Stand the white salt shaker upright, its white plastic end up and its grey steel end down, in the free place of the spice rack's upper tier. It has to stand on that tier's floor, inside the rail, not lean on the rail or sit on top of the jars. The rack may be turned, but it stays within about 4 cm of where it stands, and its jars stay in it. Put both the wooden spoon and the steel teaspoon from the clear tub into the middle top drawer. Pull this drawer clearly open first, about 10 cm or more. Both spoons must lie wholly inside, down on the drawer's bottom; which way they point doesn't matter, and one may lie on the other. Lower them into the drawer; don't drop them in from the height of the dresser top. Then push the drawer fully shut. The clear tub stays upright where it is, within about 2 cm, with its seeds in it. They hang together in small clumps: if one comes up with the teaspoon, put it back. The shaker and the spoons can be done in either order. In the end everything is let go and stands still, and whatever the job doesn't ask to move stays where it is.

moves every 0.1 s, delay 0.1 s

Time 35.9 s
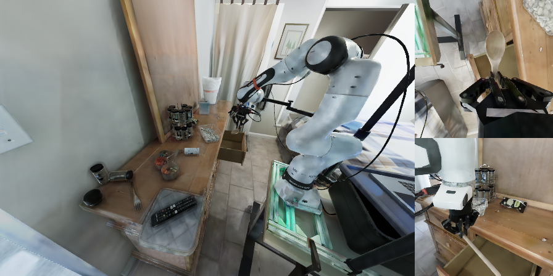C532 R570617477493599489414499551016e618493390

R507534537502506498490
R504530530502504499490
R500537524502503499490
R498543519502502499490
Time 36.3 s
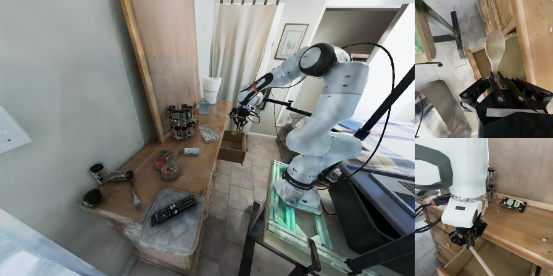C532 R573625486493599489416500555016e620498399

R497549517502502498490
R496541513
R495543509
R494545507
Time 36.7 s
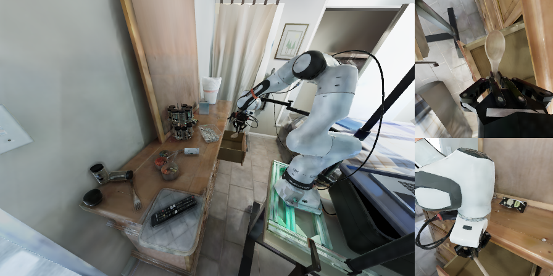C532 R574637489493599489417500556016e621503407

R495550505
R495542503
R495544503
R495546503
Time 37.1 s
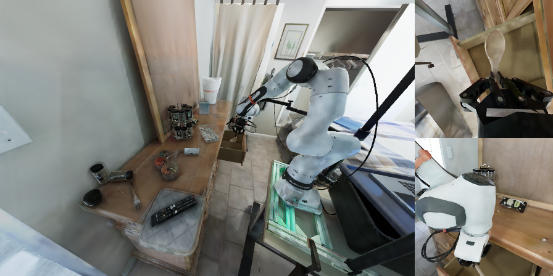C532 R574647489493599489417500556016e620508413

R495551503
R495543502
R494545502
R495546503
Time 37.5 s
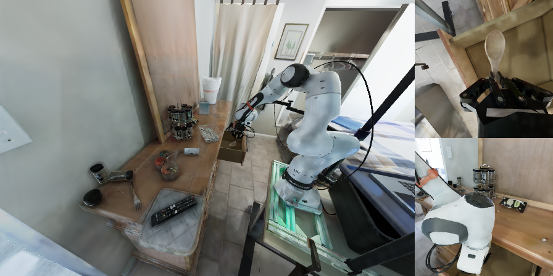C532 R574660489493599489417500556016e618516419

R495550503
R495543502
R495542502
R495538502
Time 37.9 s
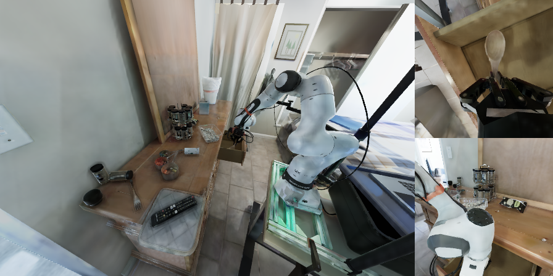C532 R574671489493599489418500557016e617522424

R496534502
R496530502
R497526502
R497522501
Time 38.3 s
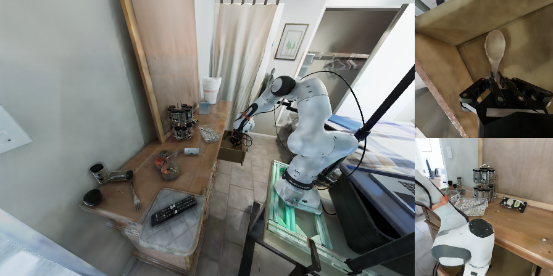C532 R574680490493599489418500557016e615528428

R497520501
R497518500
R497517500
R497517499
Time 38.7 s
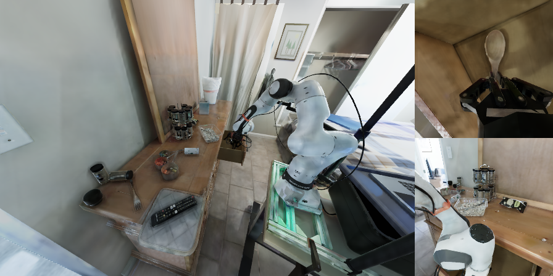C532 R574683490493599489418500557016e614531429

R497517499
R497514499
R497511499
R497509499
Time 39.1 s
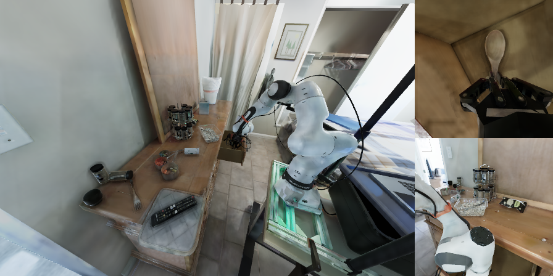C532 R574686490493599489418500557016e613533430

R497507499
R498506498
R498504498
R500502498
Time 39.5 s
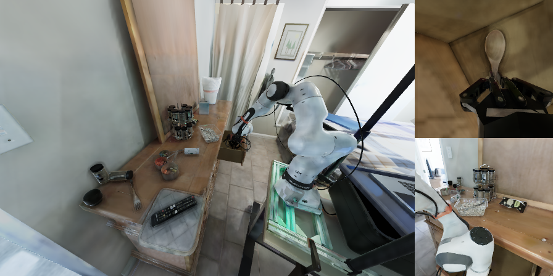C532 R573688490494599491417500556016e612534430

hold
R502499500
R502499499
R501499499
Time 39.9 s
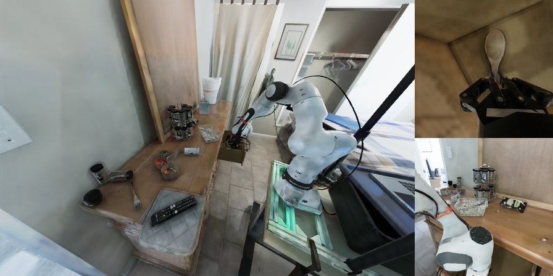C532 R573688490494599491417500556016e611534430

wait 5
R501499499500500501520
R501499499500500501520
R501499499500500501520
R500499499499500500512
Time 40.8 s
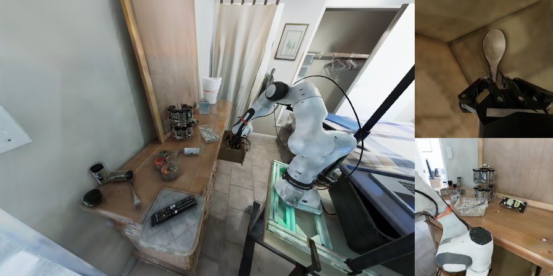C532 R573688490494599491418500557032e611534430

R499498499
R498498499
R498498499
R498498499
R498498499
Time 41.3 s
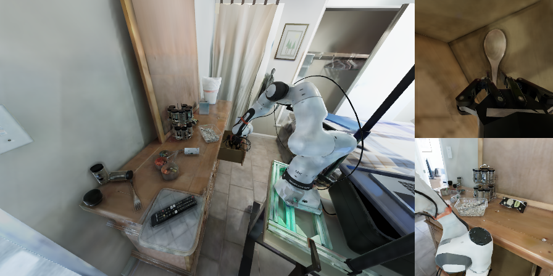C532 R573688490494599491417500557036e612534430

R499498499
hold
hold
R501477499
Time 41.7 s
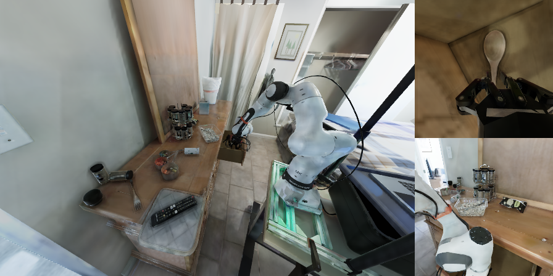C532 R573688490494599491417500556036e612532429

R500454500
R500434499
R501421497
R503417494
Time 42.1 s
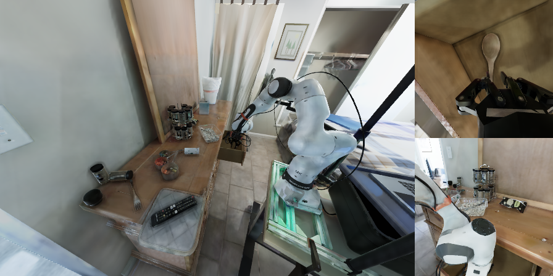C532 R572674492495599491418501557036e612525425

R504419491
R504422490
R504424491
R500426490500496501500
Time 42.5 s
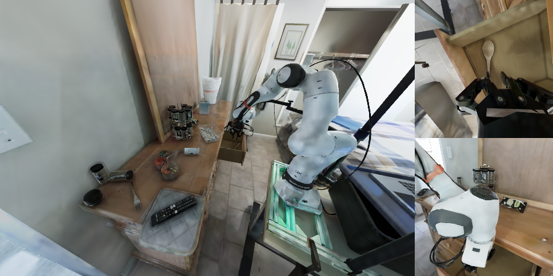C532 R572649492495599490418502557036e613510413

R496426490501493502500
R488431487501487502500
R482436485501481502500
R478448484501477501500
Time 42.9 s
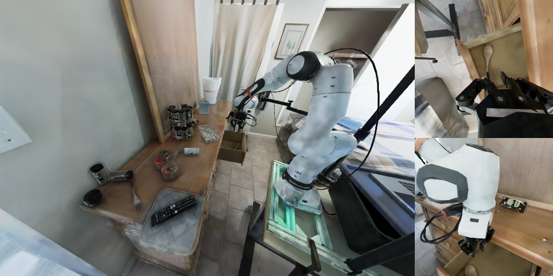C532 R570627489496599490412501547036e614500402

R475458485500476501500
R474469487500475501500
R473476489500474502500
R472480492501474502500
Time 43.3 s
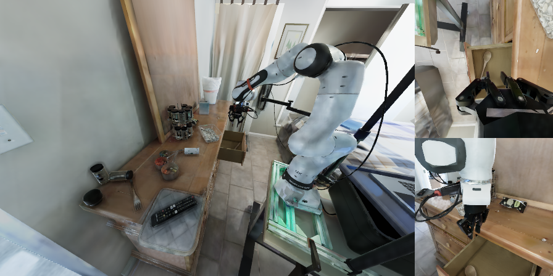C532 R562615483499599489403501523036e613496395

R472482493501474502500
R471484494501473501495
R471484494501473501495
R471485495502473500500
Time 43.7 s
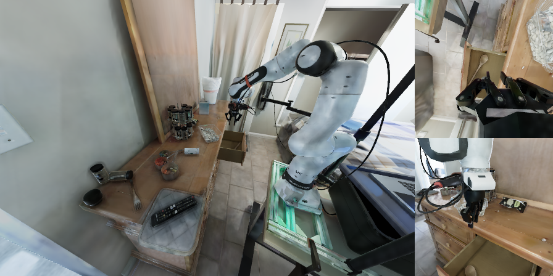C532 R554610478500599489400500496031e611495392

R471485495502473500500
R470486495502473500500
R469486494502473501500
R466488494502473501500
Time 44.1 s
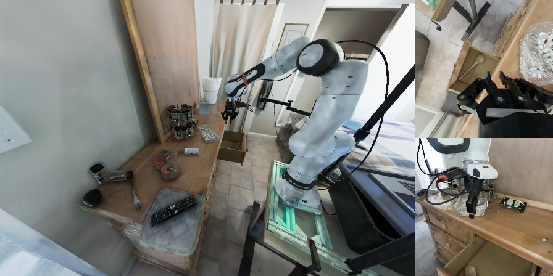C532 R546606474503599489404500473031e609494391

R464488493502473501500
R460491491502474500500
R457493490501474500500
R465496495501481501500
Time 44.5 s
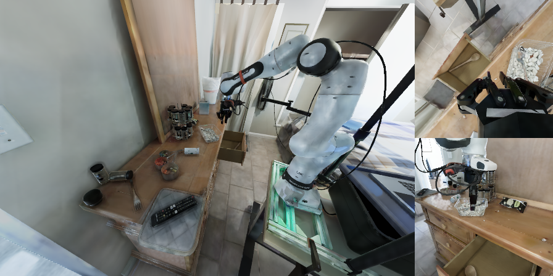C532 R535603468506599492416500446031e607494389

R463502496501484501500
R461507496501486501500
R458510495500486501500
R463509498500489501500
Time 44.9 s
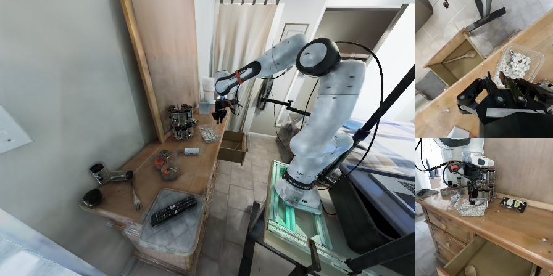C532 R525602463507600493425501434031e604495390

R466509500500491501500
R470508503500493501500
R472507504500494501500
R474507504500495502500
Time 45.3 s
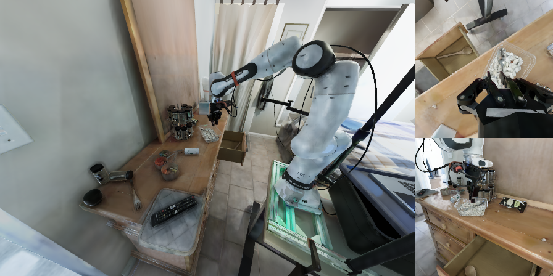C532 R518604459508599494430501428031e601497392

R477507504500496502500
R480506505500496501500
R481506506501496501500
R482505506501497501500
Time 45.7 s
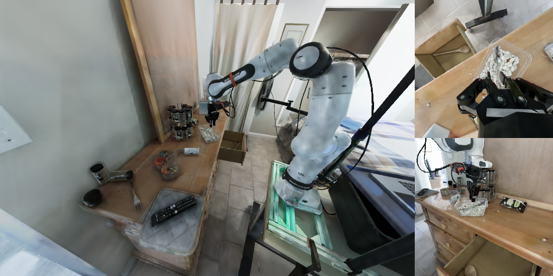C532 R514605458508599493433500426031e600498393

R482505506501497501500
R482505506500497501500
R484505507
R487505508
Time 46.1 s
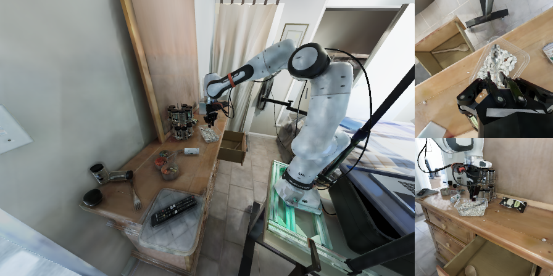C532 R512605457508599494435500424031e598499394

R489504509
R491504509
R491503509
R491503509
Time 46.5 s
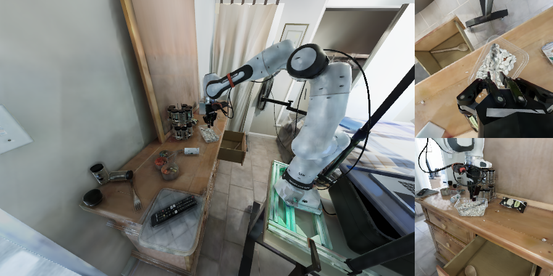C532 R511606457508599494435500424031e598500394

R492503507
R494503505
R496502503
R498501502
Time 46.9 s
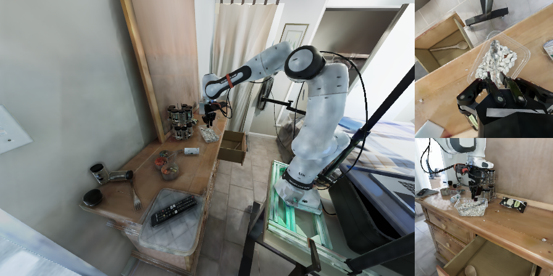C532 R509606459507600494435500424031e597501396

hold
hold
R502499500
R502499500
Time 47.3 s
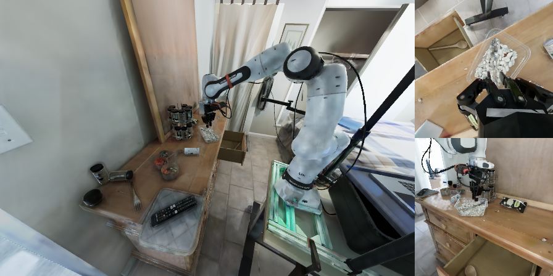C532 R508607459507600494435500424031e597501397

R503499500
R502499500
R502499499
R502499499
R502499499
R502507493501499500500
R502514486
R501523487
R501528491
R501526496
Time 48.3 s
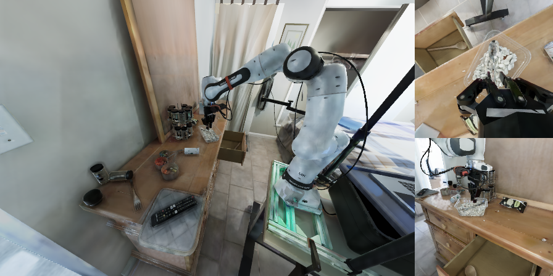C532 R509611456508599493437500422031e596501396

R500524499
R498520501
R496518501
R495515501
